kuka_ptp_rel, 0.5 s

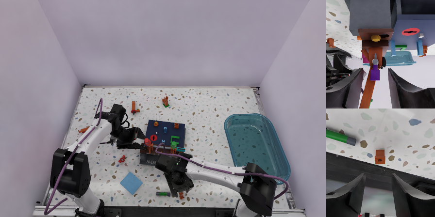R joints 63 97 66 -59 1 40, 100 -56 71, 1 0 -100, 40 -92 0, 43. L joints -13 98 74 -60 31 -98, 293 117 139, -5 -52 -85, 99 -11 1, 42. Camera -94 14 996, 56 1 -83, 1 -100 -1

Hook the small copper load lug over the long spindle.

R: PTP_REL {A1 -0.28, A2 1.18, A3 -1.91, A4 2.71, A5 -0.09, A6 -0.58}
R: GRIP(43.8)
L: PTP_REL {A1 0.03, A2 0.11, A3 0.03, A4 -0.06, A5 -0.12, A6 0.03}
L: GRIP(42.8)
